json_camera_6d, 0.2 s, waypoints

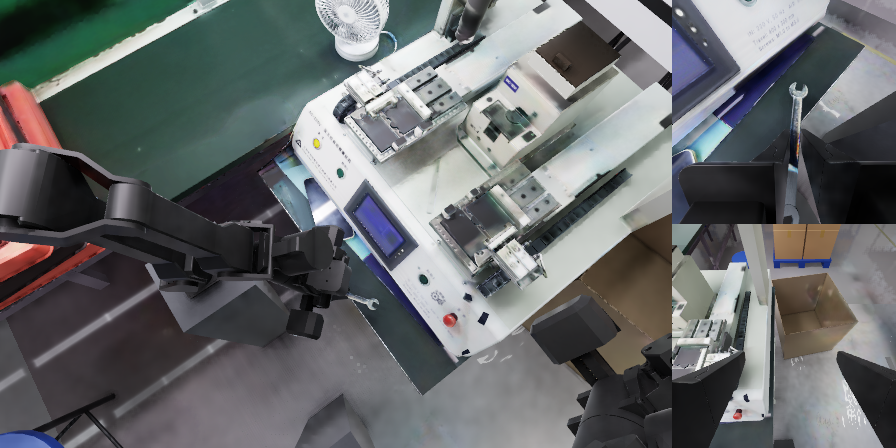R 300 141 420, 63 -20 75, 56 79 -26, 86. L 12 120 743, 65 38 66, -22 92 -31, 8. Camera 797, 0 -31 -95
{"right": {"position": [0.300, 0.141, 0.420], "rotation": [0.542, -0.585, -0.603, 0.559, 0.787, -0.261], "gripper": 0.086}, "left": {"position": [0.012, 0.120, 0.743], "rotation": [0.731, -0.052, -0.681, -0.224, 0.924, -0.311], "gripper": 0.008}}

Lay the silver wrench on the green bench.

{"right": {"position": [0.300, 0.141, 0.420], "rotation": [0.542, -0.585, -0.603, 0.560, 0.787, -0.261], "gripper": 0.086}, "left": {"position": [0.001, 0.112, 0.738], "rotation": [0.736, -0.086, -0.671, -0.176, 0.933, -0.313], "gripper": 0.000}}
